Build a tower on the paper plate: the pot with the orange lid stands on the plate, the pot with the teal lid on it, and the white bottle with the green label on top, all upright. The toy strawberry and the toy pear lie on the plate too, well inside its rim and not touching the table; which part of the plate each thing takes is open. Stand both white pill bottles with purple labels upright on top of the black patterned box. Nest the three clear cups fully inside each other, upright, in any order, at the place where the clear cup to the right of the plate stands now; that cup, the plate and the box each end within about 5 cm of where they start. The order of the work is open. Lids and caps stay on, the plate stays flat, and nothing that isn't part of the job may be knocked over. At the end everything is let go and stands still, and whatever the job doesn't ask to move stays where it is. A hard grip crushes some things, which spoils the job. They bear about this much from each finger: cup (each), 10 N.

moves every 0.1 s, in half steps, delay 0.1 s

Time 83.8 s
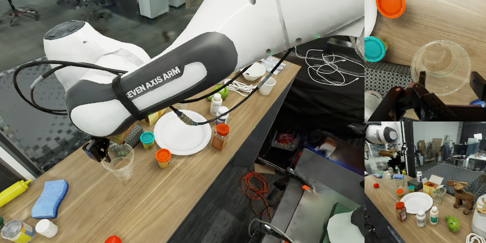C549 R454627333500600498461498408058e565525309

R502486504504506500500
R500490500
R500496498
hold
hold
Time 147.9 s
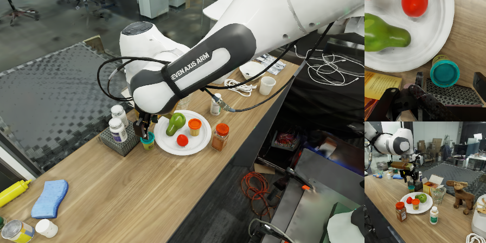C549 R471640361498600500464500407066e573522316

R492494506498514494500
R504488506498510494500
R506486500498508494500
R508488496498508494500
R506490494498506496500
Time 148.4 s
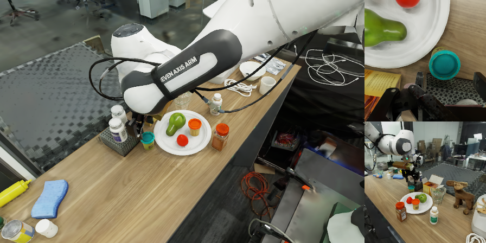C549 R470640362499600500460500408066e570525317

R504492494
R504496496
R504496498
R504498500
R504498500
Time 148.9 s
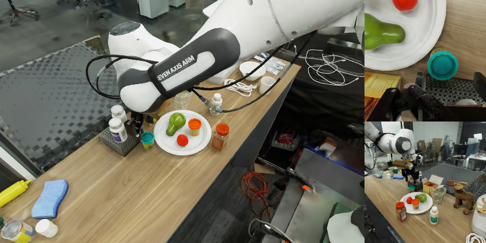C549 R470639362500600500459500409066e569525316

R504498500
R502498498
R502498498
R502498498
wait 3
R504500498
R504500498
R502528498
R502556498
R500574498
R492586504
R488576507
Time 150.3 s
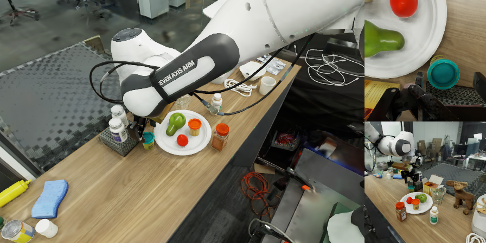C549 R472646360502600498459499409066e568526317

R485560511
R483538513504500504500
R483522513504500504500
R483514513504500504500
R481510513506500504500
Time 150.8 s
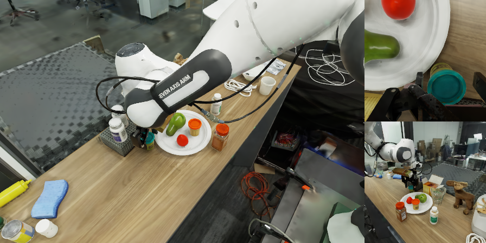C549 R473652360502600498459499409066e566529318

R481510513506500504500
R481510513506500504500
R485512511
R489512509
R492508508
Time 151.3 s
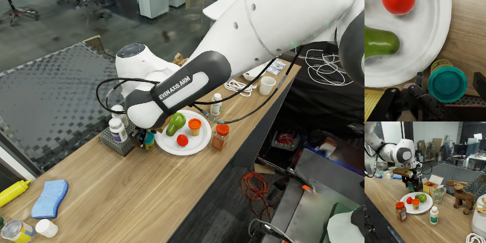C549 R471653361500600499459500409066e566530318

R494504506
R496500504
hold
hold
hold
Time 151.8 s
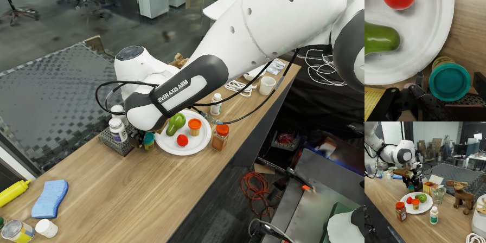C549 R470653362500600501459501409065e565531318

hold
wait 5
R502498498498500500460
R502498498498500500460
R502498498498500500460
R502498498498500500460
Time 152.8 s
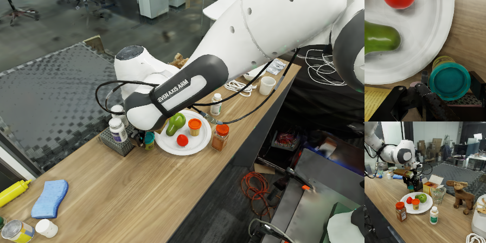C549 R470653362500600501459501409050e565531318

R504498498498500500460
R504498498498500500460
R504470498498500500460
R504442498
R516398503
